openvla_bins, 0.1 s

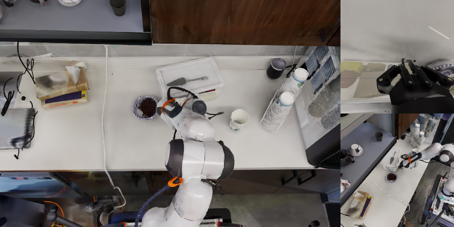R 49 -21 1531, -21 1 98, -93 31 -20, 21. Camera 1384, 0 -45 -89

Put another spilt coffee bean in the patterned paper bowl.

128 128 128 128 128 128 62
